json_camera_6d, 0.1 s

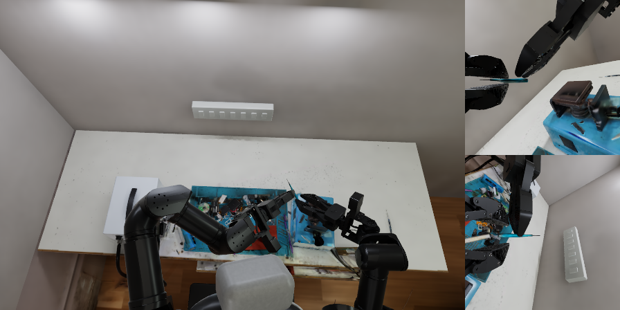R 253 163 1132, -72 -37 59, 69 -40 60, 31. L 221 140 1141, 72 -38 58, -50 28 82, 7. Camera 1353, -1 -45 -90
{"right": {"position": [0.253, 0.163, 1.132], "rotation": [-0.016, -0.838, -0.545, 0.695, -0.401, 0.597], "gripper": 0.031}, "left": {"position": [0.221, 0.140, 1.141], "rotation": [0.473, 0.881, -0.016, -0.500, 0.284, 0.818], "gripper": 0.007}}

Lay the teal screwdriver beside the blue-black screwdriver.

{"right": {"position": [0.253, 0.162, 1.133], "rotation": [-0.018, -0.837, -0.548, 0.699, -0.402, 0.591], "gripper": 0.032}, "left": {"position": [0.221, 0.140, 1.141], "rotation": [0.473, 0.881, -0.017, -0.501, 0.284, 0.818], "gripper": 0.000}}
